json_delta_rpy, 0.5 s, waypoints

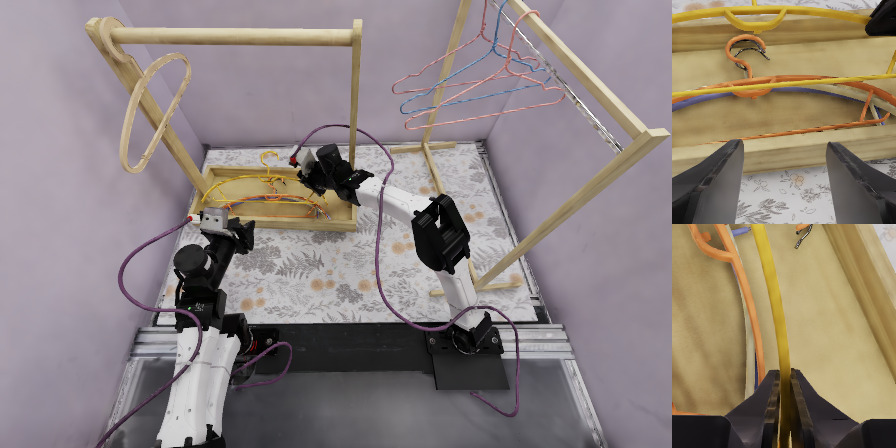R 451 131 143, 50 72 -48, 86 -45 22, 5. L 257 275 231, 98 -20 -4, -20 -98 4, 41. Camera -128 24 850, 52 2 -86, 0 -100 -2

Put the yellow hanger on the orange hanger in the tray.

{"right": {"position": {"x": 11.0, "y": 8.4, "z": -28.8}, "rotation": {"roll": -3.3, "pitch": 5.9, "yaw": -1.1}, "grip": 0.00}, "left": {"position": {"x": -1.4, "y": 28.5, "z": -18.7}, "rotation": {"roll": 1.9, "pitch": -5.3, "yaw": 8.8}}}
